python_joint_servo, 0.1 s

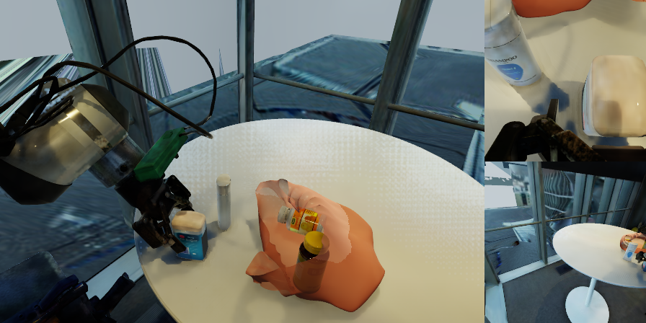R joints -1 -2 8 -159 -80 146 -40, 404 -27 45, 30 -51 -80, -86 -51 0, 79. Camera 154 -377 483, 64 55 -54, 66 -75 1
arm.servo_j([-0.013, -0.036, 0.135, -2.768, -1.399, 2.547, -0.702])
arm.gripper.move(0.079)

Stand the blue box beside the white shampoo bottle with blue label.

arm.servo_j([-0.012, -0.052, 0.136, -2.779, -1.399, 2.544, -0.702])
